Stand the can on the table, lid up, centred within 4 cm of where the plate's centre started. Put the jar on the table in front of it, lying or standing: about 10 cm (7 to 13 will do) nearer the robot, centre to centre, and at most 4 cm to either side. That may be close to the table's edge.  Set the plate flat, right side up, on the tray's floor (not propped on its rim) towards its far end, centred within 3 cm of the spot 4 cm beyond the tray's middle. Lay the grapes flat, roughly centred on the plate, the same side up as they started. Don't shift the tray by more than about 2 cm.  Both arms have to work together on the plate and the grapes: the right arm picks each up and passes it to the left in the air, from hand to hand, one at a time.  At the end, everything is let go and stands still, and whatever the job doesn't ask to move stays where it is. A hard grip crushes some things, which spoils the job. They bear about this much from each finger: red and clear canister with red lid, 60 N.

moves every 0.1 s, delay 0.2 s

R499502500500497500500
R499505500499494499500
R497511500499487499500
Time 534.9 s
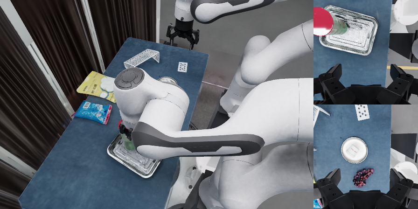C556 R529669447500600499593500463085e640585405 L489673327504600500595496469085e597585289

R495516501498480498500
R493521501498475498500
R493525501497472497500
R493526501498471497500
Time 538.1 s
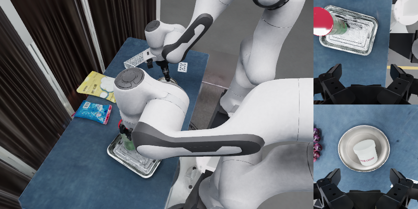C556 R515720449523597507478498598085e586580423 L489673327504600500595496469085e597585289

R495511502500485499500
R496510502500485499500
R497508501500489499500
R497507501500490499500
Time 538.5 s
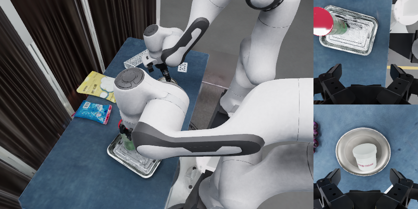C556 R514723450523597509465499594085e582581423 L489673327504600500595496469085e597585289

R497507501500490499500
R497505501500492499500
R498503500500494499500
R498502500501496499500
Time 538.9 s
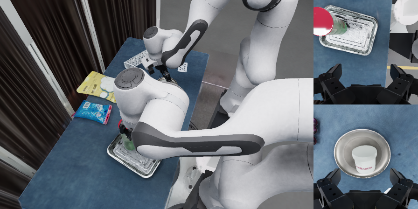C556 R513725450523597510458500591085e581581423 L489673327504600500595496469085e597585289

R499501500501496499500
R499501500501497499500
hold
hold
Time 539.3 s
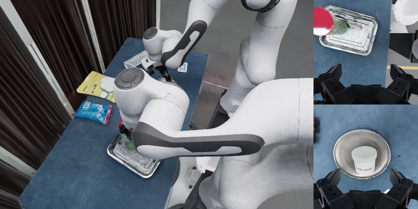C556 R513725450523597511456500590085e580582423 L489673327504600500595496469085e597585289

hold
hold
hold
hold
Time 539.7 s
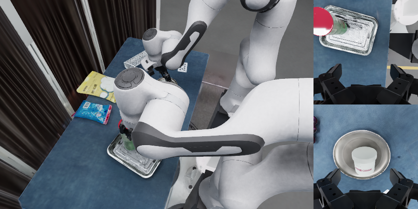C556 R512726450523596512455500589085e579582423 L489673327504600500595496469085e597585289

hold
R501500500500499500500
R500501500
R500504499500497500500
R499507498500496500500
R500514499500496500500
R501521499499496501500
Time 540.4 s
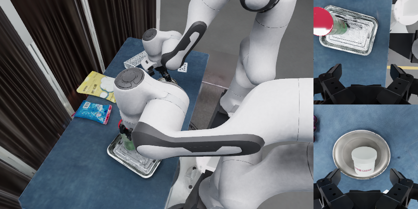C556 R513726450524596513453500588085e578582423 L489673327504600500595496469085e597585289

R504528501
R507533502
R508530503
R508525504
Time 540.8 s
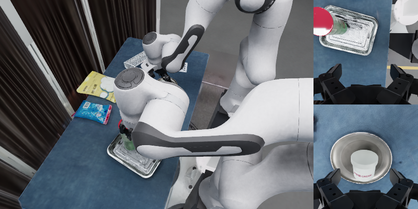C556 R512732450523596513450500586085e574584423 L489673327504600500595496469085e597585289

R506515504
R505508504
R504502504500501502460
R503500504500501502460
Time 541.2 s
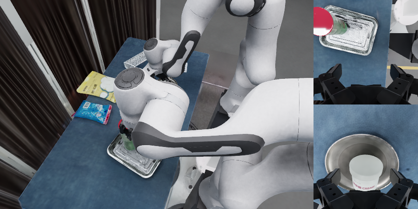C556 R514738450524596513449501586085e569586423 L489673327504600500595496469085e597585289

R503500503500501502460
R503500503500501502460
R504500502500501501460
R504500501500501501460
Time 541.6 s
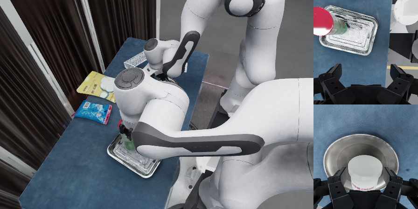C556 R514738451523596513449500586054e569586423 L489673327504600500595496469085e597585289

R503499500500501501460
R502498499500501500460
R501498499500501500460
R501498499
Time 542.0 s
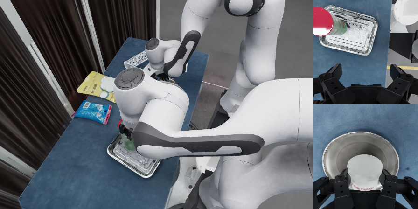C556 R514739451522597513449500586045e569586424 L489673327504600500595496469085e597585289

R501498499
R501498499
R500498499
R499493499500503500490
R499488499500506500490
R505478497500513500490
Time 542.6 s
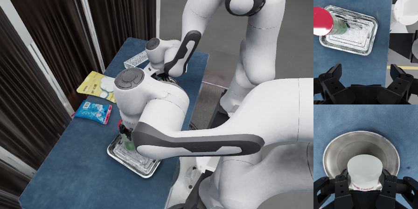C556 R515738451522597513450500587045e571586424 L489673327504600500595496469085e597585289

R512469494500518499490
R525472488499521499490
R536477483498522499490
R541485481498520500490
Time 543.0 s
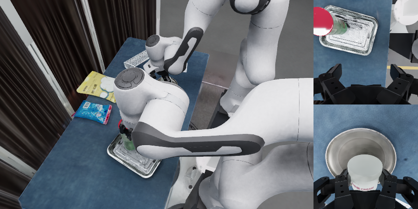C556 R516733451524596512462498593045e576583424 L489673327504600500595496469085e597585289

R546492479498520500490
R548496478498520500490
R546499479498520500490
R541502480498520500490
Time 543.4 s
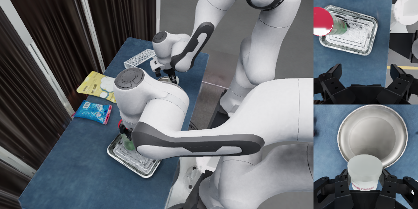C556 R529730446526596507481498598045e586580423 L489673327504600500595496469085e597585289

R536506482498520501490
R523509487498516502490
R512511492498511503490
R502512496499507502490
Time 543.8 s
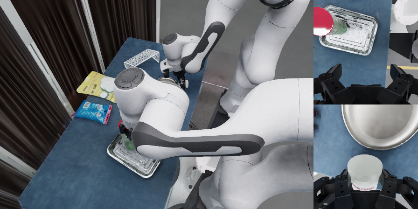C556 R541732441528596502498499600045e592578423 L489673327504600500595496469085e597585289

R496513499499504502490
R493514500499503501490
R493516501
R493515501
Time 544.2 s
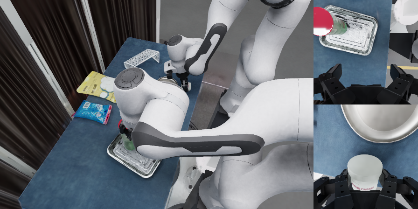C556 R543734440526597500502499600045e592579423 L489673327504600500595496469085e597585289

R493513501
R492510501
R492507501
R491505502
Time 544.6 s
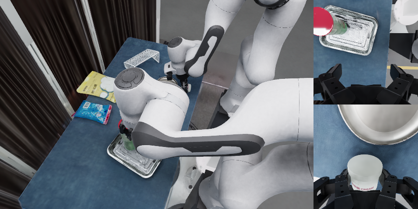C556 R543737440526597500503499600045e589579424 L489673327504600500595496469085e597585289

R491504502
R491504501499501500525
R492504501499500500525
R494503501499499500525
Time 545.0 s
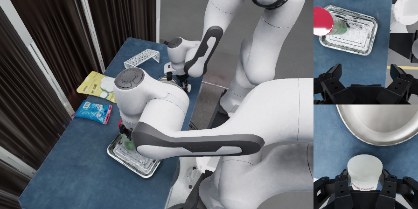C556 R542737441526597499505499600045e587580424 L489673327504600500595496469085e597585289

R497502500499498500519
R499501499500499500511
R500500498
R501500498
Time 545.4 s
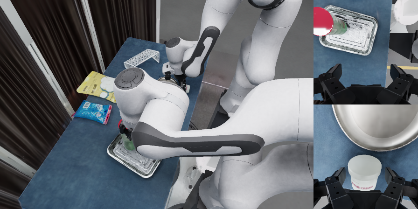C556 R541738441526597499504500600070e585580424 L489673327504600500595496469085e597585289

hold
hold
hold
hold
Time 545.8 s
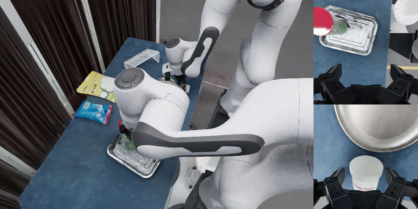C556 R540738441526597499504500600070e586580424 L489673327504600500595496469085e597584289

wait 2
R499491500500501501500 L497502505500498500500
R497483500500502503500 L494505510500496500500
R490471504501504506500 L487510521500491501500
R485460509501506508500 L481515531500487501500
R489461509501506507500 L482515531500488500500
R486469519501506507488 L480517533500487499500
R483478529501506507488 L478517534500486499500
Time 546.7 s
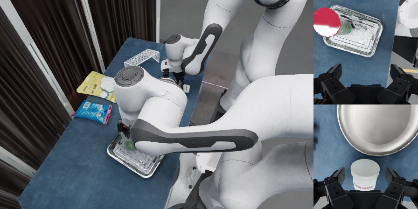C556 R535732442519598499507500600070e591579424 L485676332502600499597498477085e593583291

R482486535502506506490 L477516535501486500500
R476496540502506507500 L477517536501486500500
R473503541502505507500 L478517535501486499500
R474509539501503506500 L480516532501487499500
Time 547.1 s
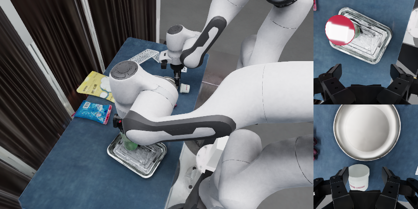C556 R529726449510599499514500599058e596578425 L480680341500600499599500489085e584580295

R478512534501502504500 L482514527501488499500
R482514528501501503500 L483512524501489499500
R485514523 L485510521501490499500
R488513519501500501500 L487509519501492499500
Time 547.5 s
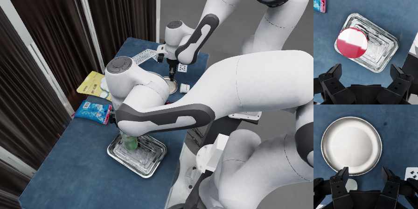C556 R523728457503600500519500598058e590579426 L475684348500600499600500500085e576578299

R490511516500500501500 L488508516501493500500
R491510515 L490508514501493500500
R492508514500500501500 L491507512501494500500
R493507512 L492506510500495499500
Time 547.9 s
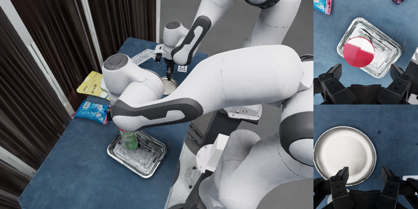C556 R520731460501600500520500598058e584581427 L472686353500600500600500505085e571577302

R494506510 L492506509500495499500
R495505508 L491506510500495499500
R496504507 L492505508500495500500
R496503506 L494505506500496500500
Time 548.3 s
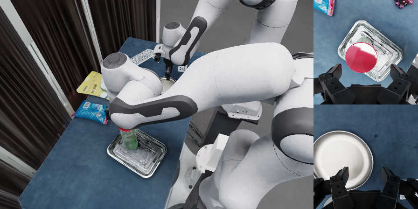C556 R519733462501600500521499598058e582582427 L471687355500600500600500509085e568577303

R497502506 L495504503
R497502505 L496503501
R498502505 L496502501
R498501505 L496502501
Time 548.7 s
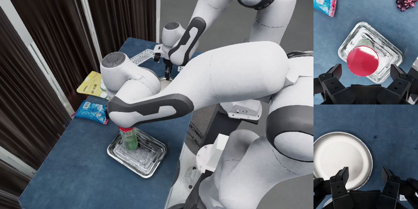C556 R518733462501600500521499598058e581582427 L471687356500600500599500511085e567577304

R499501503 L497502501
L498502501
L499502501
hold
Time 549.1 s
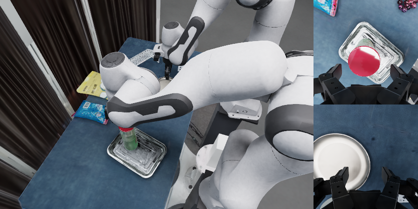C556 R518733464501600500520499598058e580582428 L470688356500600500599500512085e566577304

hold
hold
hold
hold
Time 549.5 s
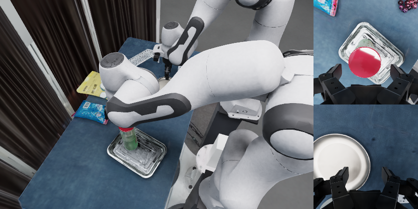C556 R517733463501600500520500598058e579583428 L469688356500600500599500512085e565577305

R501503500 L500504500
R501507500 L500510500
R501516500 L499523501
R501524501 L499535501
R500525503 L500539500
R499523504 L501538499
R498516505 L501526498
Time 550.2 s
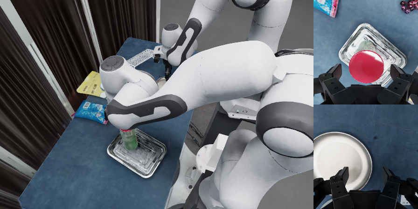C556 R518738462501600499520501598058e576584428 L469694358500600501599500513085e562577306

R497509505 L501515497
R496504504 L501506496
R496501503 L501502496
R497500503 L501501495
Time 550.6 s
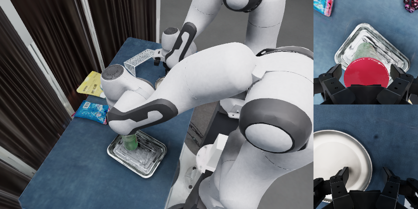C556 R519741463502600499520500598058e572586429 L469701358501600501599499513085e557578307

R498501502 L501501495
R500501501501500501460 L501501495499501501460
R500501501501500501460 L502500496499501501460
R501501500500500501460 L502500497500501501460
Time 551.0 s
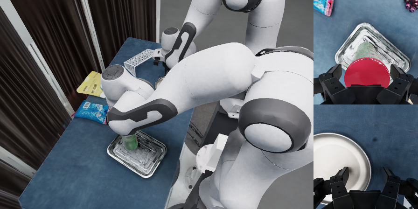C556 R518741464501600500520500598055e571586429 L468701358501600500599499512081e557578307

R502500499500500500460 L502499498500500500460
R504501500500500500463 L501498499500500500460
R505502500500501499473 L501498499500500500460
R505503499500500499482 L501498499500500500460
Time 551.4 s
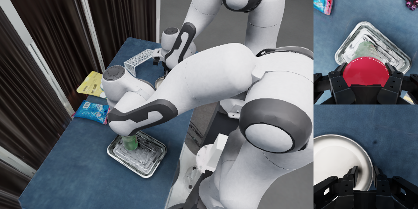C556 R516741464499600500520500598018e572586429 L469701357500600500599500512064e557578307

R505503499500500499483
R505503499500500499483
R505503499500500499483
R505503499
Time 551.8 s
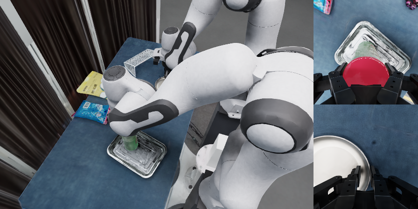C556 R517741464499600500520500598017e572586429 L469701357500600500599500512064e558577307

R505503499
R505503499
R505503499
R505500499497500500490 L500495500500499500490
R505497500494500500490 L500491500500498500490
R505489501487500502490 L501479503500495499490
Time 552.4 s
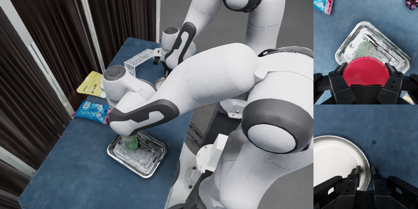C556 R517741464499600500520500598017e572586430 L469701357500600500599500512064e558577307

R505481502480500503490 L503469505500492499490
R501471504475500504490 L510462519500490499490
R494462507473501507485 L516459534500488499490
R482456510477503508487 L523467546501489499490
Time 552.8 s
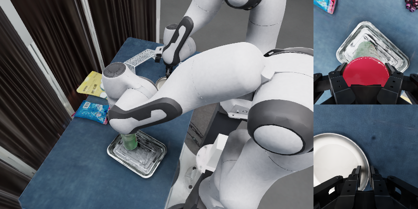C556 R520739464498599485521515597013e575585433 L469695357499600499598501518064e562577306

R472454511481504509490 L527475552501490498490
R467454511484505509491 L527483553502491497490
R471462507489504507493 L521490540502493497490
R469462509490505506495 L519494540502493496490
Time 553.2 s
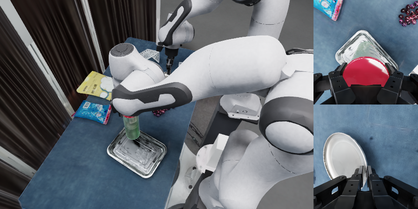C556 R517730468491593465524536590005e579584436 L475686369497600498596503527064e567577306

R468461511489507506500 L520497541502493496490
R464456513488509507500 L522498548502492496490
R469462513490508506500 L519499542502494496490
R472466512489509505497 L520500545501494495490
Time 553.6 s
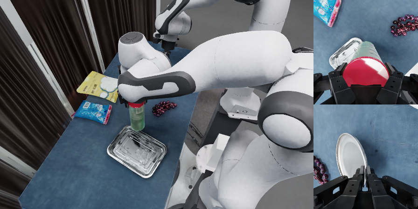C556 R509722470484589458527545585003e580584437 L480684378496600499594504533064e567577307

R474470510488510505497 L521501547501493495490
R473472510486511505497 L522501551501492495490
R477476509489509504497 L518502544501494495490
R478479509488509504497 L519502545501494496490
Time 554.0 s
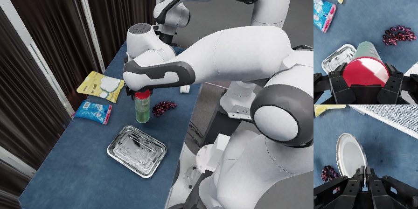C556 R503716473475584451532555577003e580584439 L486684389496600499592504539064e565577309

R479481507488510505497 L518502545500494496490
R479482507486511506497 L520502549500493496490
R482484506488509505497 L516502542500494497490
R483484506489507505497 L517502544499494497490
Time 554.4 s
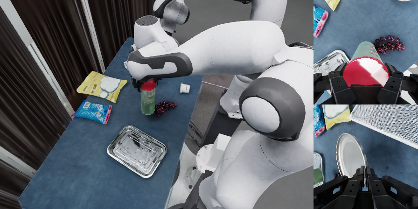C556 R499714475466577446537563568003e579586441 L491684400497600501590502544064e562578312

R483484506489507505497 L517502545499494497490
R482483506489507506497 L520502549499493497490
R485483506491506505497 L516502542499495497490
R487484505493504505497 L517503544499494497490
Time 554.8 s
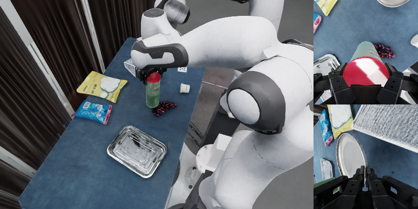C556 R496713476459571443540571558003e578587444 L497684411497600501587502550064e558579315

R489484504495502504497 L517503545499494497490
R489484502495501504497 L520503550499493497490
R490484502496500504497 L517504542499495497490
R491484502497500503497 L518507544499495496490
